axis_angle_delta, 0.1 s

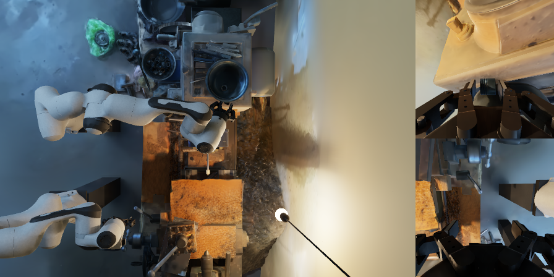R 321 -253 309, -5 1 -100, -100 1 5, 85. L 824 302 322, 32 62 -71, -88 47 1, 36. Camera 689 141 1981, 3 0 -100, 100 1 3

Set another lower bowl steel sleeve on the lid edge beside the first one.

left position: -0.2 -0.1 1.1; rotation: 0.55 -0.74 0.39 0.7
